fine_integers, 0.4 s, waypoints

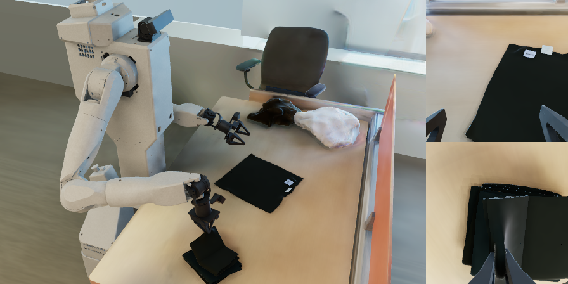R 476 -402 125, 16 1 -99, 93 -34 15, 9. L 449 231 131, 93 -3 -37, -3 -100 0, 89. Camera 862 -1466 1298, -27 78 -56, 95 32 0
47634,-40194,12526,25007,17469,2105,925,44858,23129,13116,25863,-356,17559,8936

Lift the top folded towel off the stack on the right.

50567,-39738,23172,22171,20894,4031,0,44865,23143,13115,25872,-394,17556,8936
